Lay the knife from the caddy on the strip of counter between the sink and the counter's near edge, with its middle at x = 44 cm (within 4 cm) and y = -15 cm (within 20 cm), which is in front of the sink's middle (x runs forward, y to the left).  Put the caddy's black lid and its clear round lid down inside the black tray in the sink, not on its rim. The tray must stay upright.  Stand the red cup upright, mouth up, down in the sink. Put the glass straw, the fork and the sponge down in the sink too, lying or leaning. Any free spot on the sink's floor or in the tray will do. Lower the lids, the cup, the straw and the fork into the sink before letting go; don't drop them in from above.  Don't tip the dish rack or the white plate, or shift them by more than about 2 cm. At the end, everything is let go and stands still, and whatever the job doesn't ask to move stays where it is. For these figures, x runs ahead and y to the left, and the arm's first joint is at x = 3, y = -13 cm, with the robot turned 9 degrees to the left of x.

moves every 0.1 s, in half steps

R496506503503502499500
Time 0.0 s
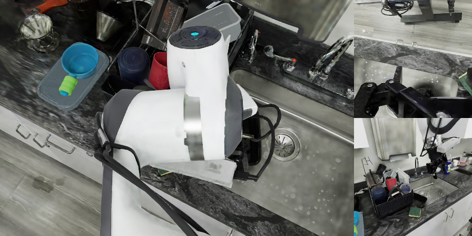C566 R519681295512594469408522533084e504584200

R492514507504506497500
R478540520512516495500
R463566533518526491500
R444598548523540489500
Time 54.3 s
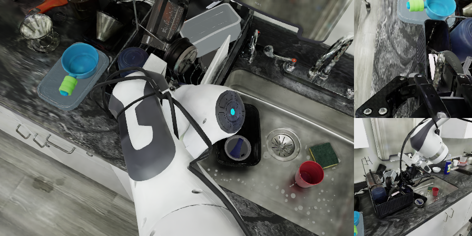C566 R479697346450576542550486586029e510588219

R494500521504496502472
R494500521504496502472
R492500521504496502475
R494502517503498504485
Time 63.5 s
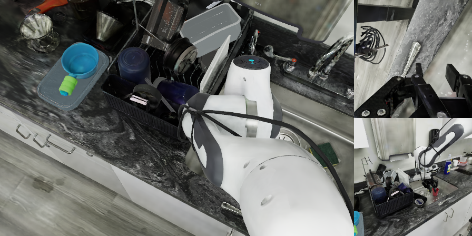C566 R536726310501593463502537593039e526598234

R416368572546418508540
R401376575539416507540
R392384580534416504531
R382396586528416503522
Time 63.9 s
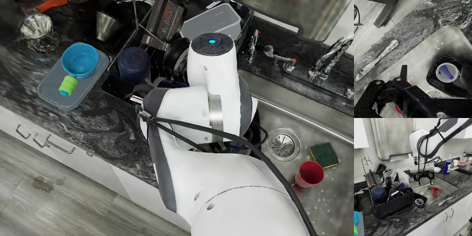C566 R521706321508598483461519590076e516590223

R373406590523418503513
R366424604519416503500
R362436616515416501500
R367464629513414497500
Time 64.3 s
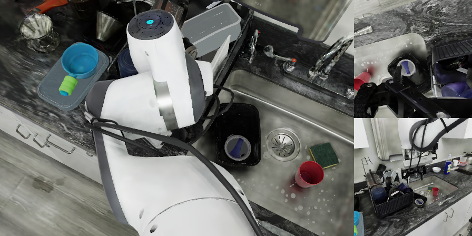C566 R500693332512599497427511567084e510589222

R370492640509414496500
R387524638505424496500
R404544635501434498500
R436548611500454500500
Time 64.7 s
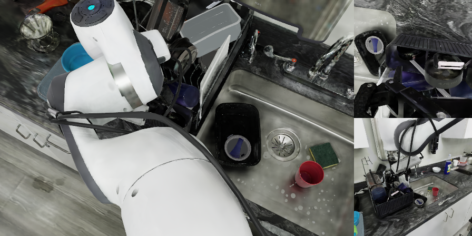C566 R483694346515599506407512536084e510595232

R462542588500468500500
R482526562500482500500
R492512546501490498500
R495502536501494498500
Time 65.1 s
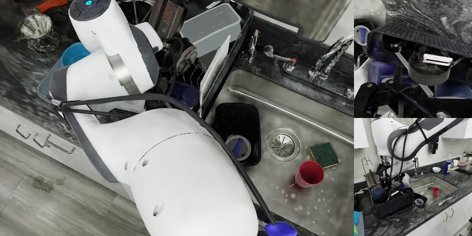C566 R480698353513599506404511527084e511599240

R496500529
R496502525
R498504521
R499506520
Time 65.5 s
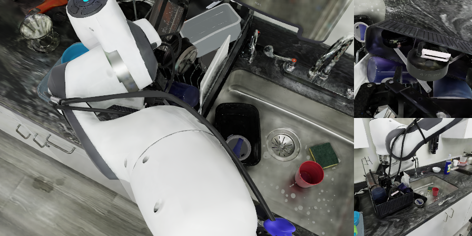C566 R479697354514599507404512525084e511600241

R500506513
R502504510
R503502504
hold
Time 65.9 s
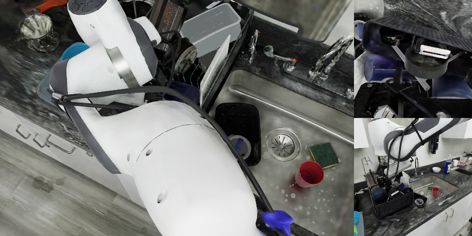C566 R479698356514599507404512525084e511602243

R502496496
R500496496
R500496496
R502498496
R502498496
R504496497
R502496496
R502496496
R504502497
R503506499
R505522503
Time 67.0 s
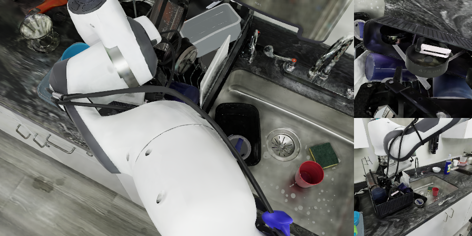C566 R480698357514599507404512525084e511602243

R508538506
R509556509
R507572513
R503578515
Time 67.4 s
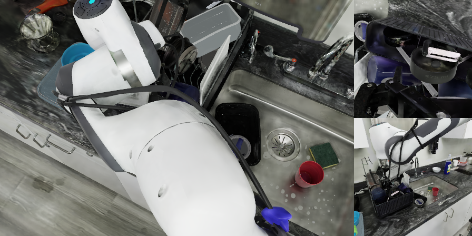C566 R482703356516599505404514525084e511603244

R498578517504498505500
R495566515504498505500
R493556514504500505500
R492540512504500505500
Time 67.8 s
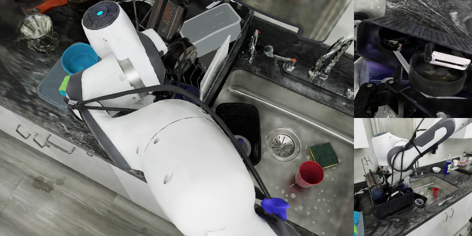C566 R483711357516599505404514524084e512606247

R493530510505502503500
R493522510505502503500
R493518510505502503500
R493518510504502505500
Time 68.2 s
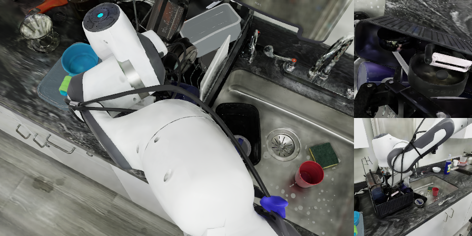C566 R483712357516599505404514524084e512607248

R493518510504502505500
R492516507504502505460
R494512504504502502460
R497506501502500501460
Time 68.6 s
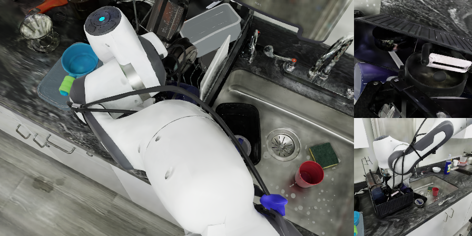C566 R482714358515599507404513525075e512607248

R497502501502500501460
R497502501502500501460
R497502501502500501460
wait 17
R498500499
R496496498
R496478495
R495462493
R499426484503504504490
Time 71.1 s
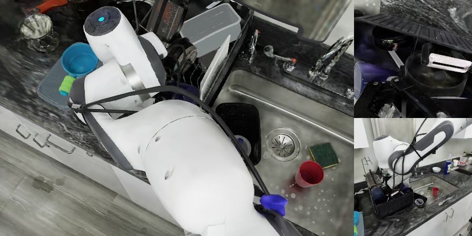C566 R482713359515599507404513525075e512606247

R503392472504508506490
R522364444505522512490
R544350414505534516490
R579356390507550522490
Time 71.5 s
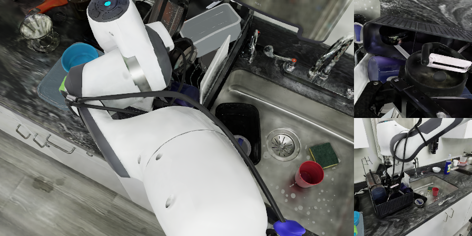C566 R484697356508599510407504536075e513599238

R603370373510560525490
R631404376511570531490
R648436382510574532490
R659482404510576534490
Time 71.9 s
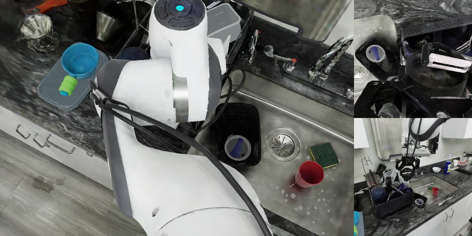C566 R504683342496599515427487567075e511588218

R661514427508576533490
R650554457504572536490
R637578482501572537490
R616604510499570538490
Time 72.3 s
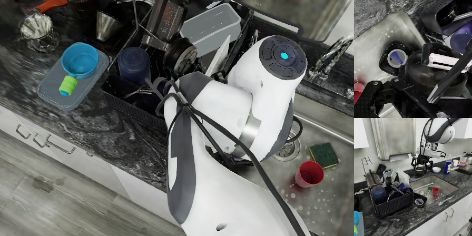C566 R530692335487597521462476589075e513587213

R600620533498570539490
R579636556495568540490
R567646570493566539490
R554650588493564539490
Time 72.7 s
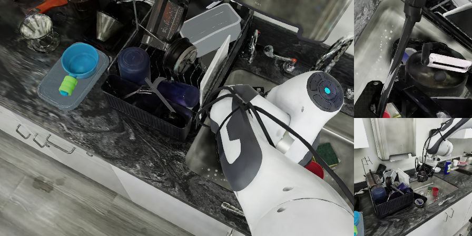C566 R546713338480595524500475597075e526593225

R546652600492564538490
R532654608491564540490
R522658615489564539490
R508658621488564537490
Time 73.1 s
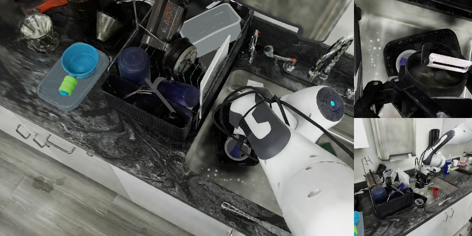C566 R552738348473593526535484592075e539609240

R500658623486562536490
R492642617488556532490
R490626612490550529490
R491588592495536522490
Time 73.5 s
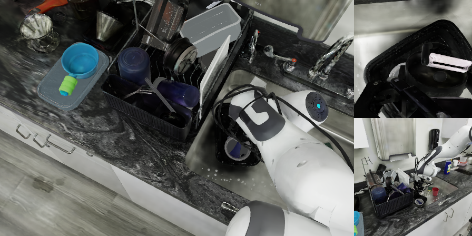C566 R552760359469591527561497579075e543628254

R493554575498526517490
R494520555501514512490
R494498542503508508490
R493488532501504507490
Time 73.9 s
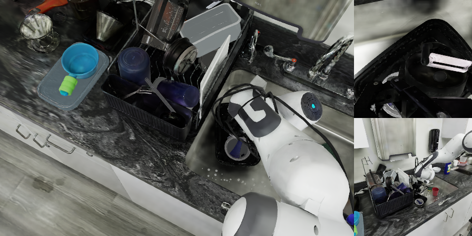C566 R553767364468590529567500574075e544636258

R490484524501502507490
R489486521501500507490
R486490518501500507490
R486492513499498506490
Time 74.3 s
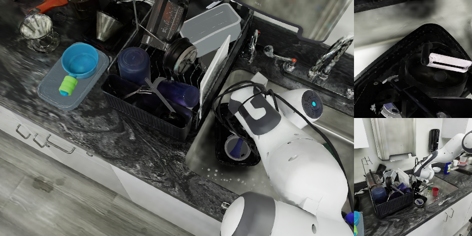C566 R552765366467590530568500573075e543637258

R490496506
R496498503
hold
hold
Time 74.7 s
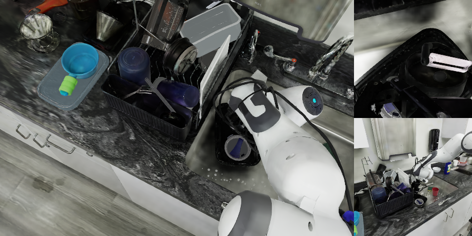C566 R551765367466589529568502574075e543637259

hold
hold
hold
hold
R499502497
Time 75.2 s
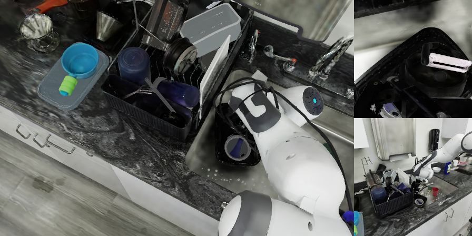C566 R551765367466589529567502574075e543637259

R499506497502500501490
R497518496504500502490
R497530496505502503490
R499546497507502504490
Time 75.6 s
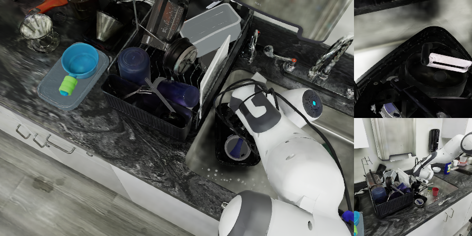C566 R551768366464589529567502574075e543639259

R502556501508502502490
R504560506508504502490
R503560511507504499490
R503552515507504499490
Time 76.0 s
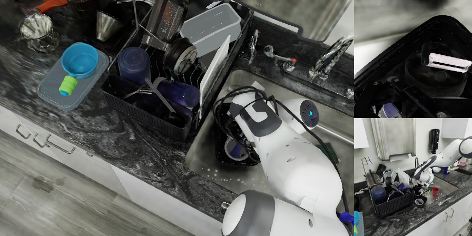C566 R550777364463588529566503575075e545644260

R503544517507504499490
R504532518505504498490
R505524516505504498490
R505516516505504498490
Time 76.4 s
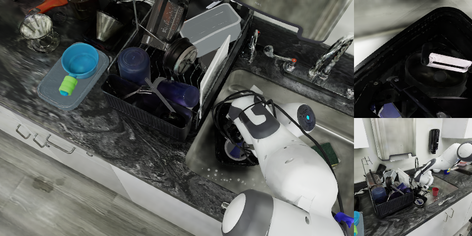C566 R550782365463588530567503575075e545649261

R503510515505504498490
R503504515505502498490
R503502513506502496490
R503500513505502498514
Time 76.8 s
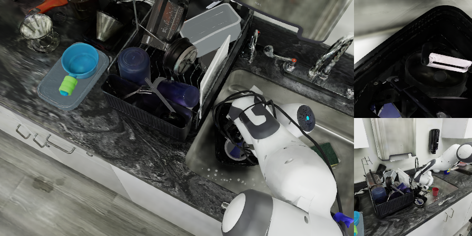C566 R551783365463588530567503575075e546650261

R502500510504504497509
R502500510504504497509
R503500508
hold
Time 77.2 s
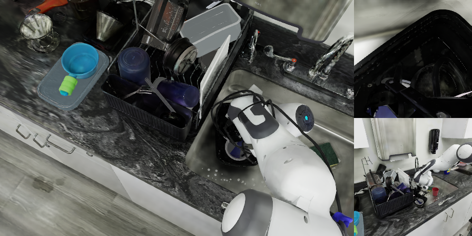C566 R551782367464588532567501574084e545650261

hold
R502502496
hold
hold
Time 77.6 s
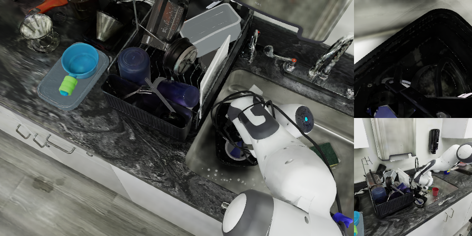C566 R551783367464587533568500574084e546651261

hold
hold
hold
hold
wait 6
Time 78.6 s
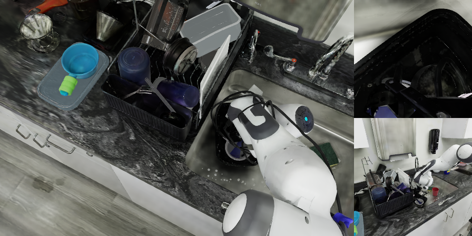C566 R551783367464588533568500574084e546651261

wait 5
R500494496
R500490496
R503470490
R506450488
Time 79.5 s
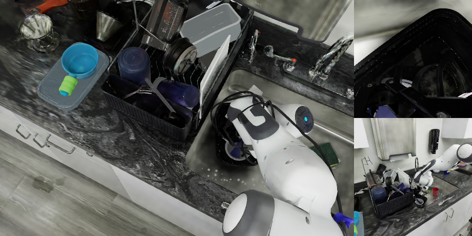C566 R551782366464588532568501573084e546649261

R502412479502498501500
R498382470
R480352452502494501500
R463332436502494501500
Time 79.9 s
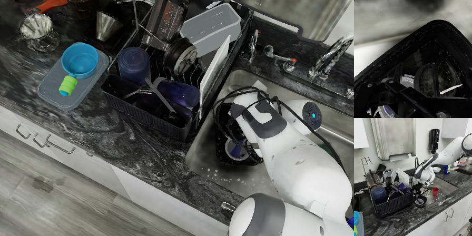C566 R551768363464588533567500574084e546637256

R443322422502492501500
R433316412502492501500
R425318405500490500460
R421320404499488502460
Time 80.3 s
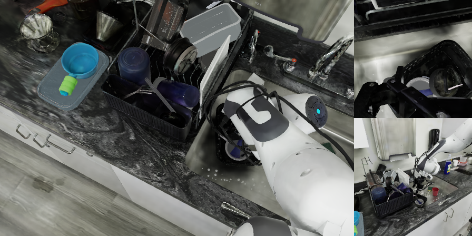C566 R542744354464588532564498577076e540615245

R411324405500488504460
R407326410500488504462
R401328418501488507471
R392330425501488507481
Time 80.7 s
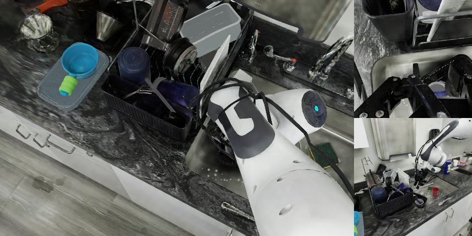C566 R529722343461587529559499581037e529598231

R382336440502488510490
R375340454502486510500
R367356484500484513500
R360370514501482516500
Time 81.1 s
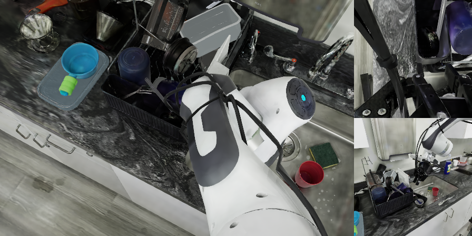C566 R511702335457587525553502585032e517589219

R371402564500482518500
R380430607500482522500
R411462634500484522500
R440490649498486521500
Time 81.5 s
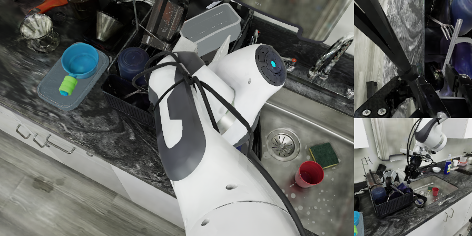C566 R495693344452585521546505588032e515590221

R468504629499488520500
R481506607498492517500
R490498576499494515500
R491486554499496511500
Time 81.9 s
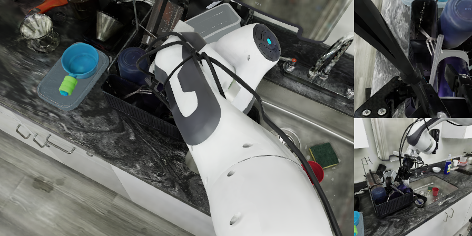C566 R493697355447582519544508589032e522596233

R492478538500496509500
R491474531501496507500
R491474527502496505500
R492476525502496505500
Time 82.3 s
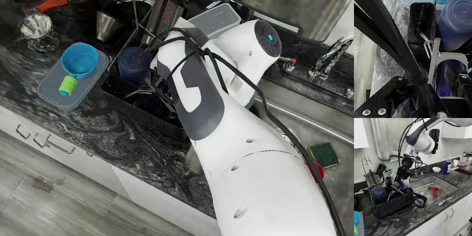C566 R492696356445582518543509590032e523597234

R494480524
R498484521
R501488516
R502494510
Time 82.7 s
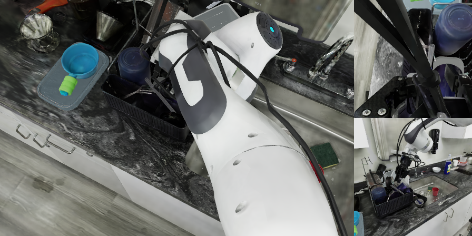C566 R492694359444581518542509590032e523599236

R500496504
hold
hold
R497498496
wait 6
R499502497
R497504496
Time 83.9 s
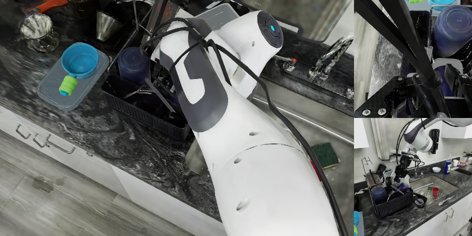C566 R491694360443580518542509590032e523599236

R491516500
R483526503
R477538506
R472546511501502498500
R476550517
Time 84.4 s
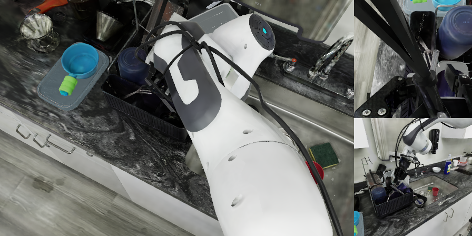C566 R488698359443580516541510591032e523600238

R477548518
R485540517
R489534517
R495526515502504496500
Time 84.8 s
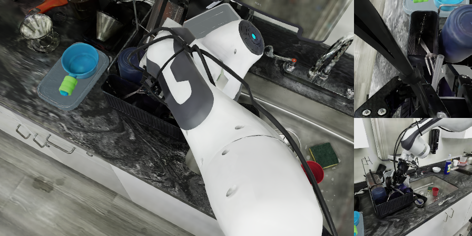C566 R484702360443580516541511591032e522601240

R500520513502504496500
R503514513502504496500
R504512513504504497500
R504510513504504497468
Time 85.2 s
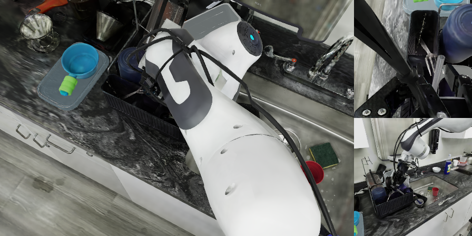C566 R484703360443580516541511591031e522602240

R503510513504504497468
R502510510501504498471
R500508504501502498481
R499506502501502498491
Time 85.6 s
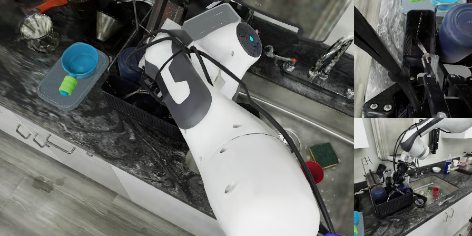C566 R484704361443580518542510590009e522602241

R499506502501502498492
R499506502501502498492
R499506502501500498492
R499506502
R500506500
R500506500
R500506500
R500506500
R500506500
R500504500
R500504500
R500504500
R500504500
R500504500
R500504500
R500504500
R500504500
R500504500
R500504500
R500504500
R497502501
R496500503
R490488506
R486476511
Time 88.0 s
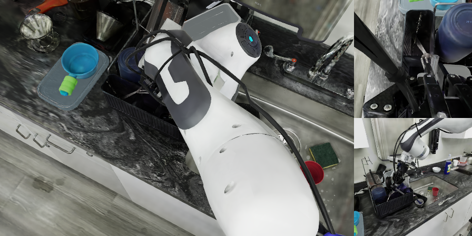C566 R484704362444581518543509590009e522602241

R476452517
R465428525
R456392529
R456370525
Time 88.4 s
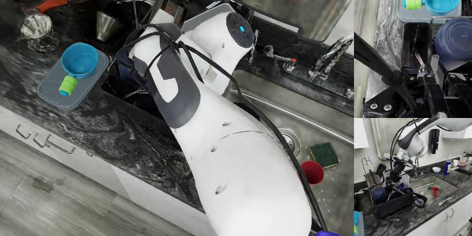C566 R480697365445581520544508589009e520602241

R473348513496498500492
R490338502494500499492
R525348477486506493492
R551364457478510486492
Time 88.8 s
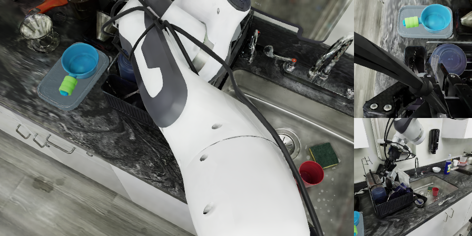C566 R477677368446582520547509588009e517598237

R591410432470514480492
R620448415466518474492
R642498406467518472492
R653530403469516473492
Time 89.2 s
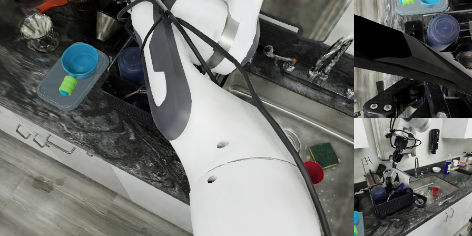C566 R494670360459590514556513582009e517595232

R654560401472514475492
R652578400474510476492
R646588399478508477492
R639592403480506478492
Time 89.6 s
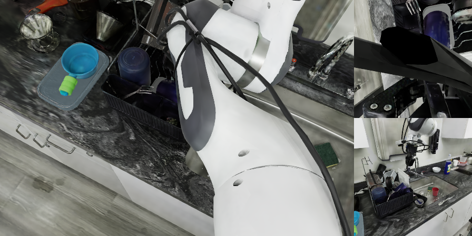C566 R517684350471596506564514576009e519594230

R636596410483506480492
R632600417486504479492
R629608424486502479492
R624614429488500480492
